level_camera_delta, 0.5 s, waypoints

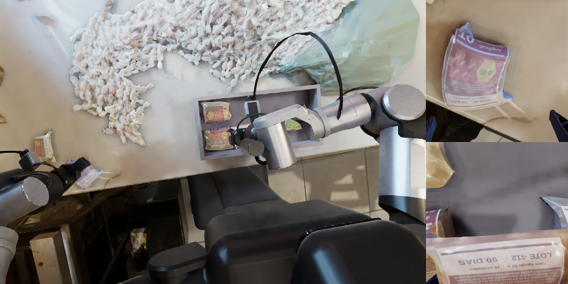R 195 847 -80, -1 100 0, 99 1 11, 79. L -348 823 -195, 3 100 2, 72 -3 69, 100. Camera 914, 9 99 -12, 100 -9 0

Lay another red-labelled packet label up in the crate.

R502538495499500499460 L493533492498499503501
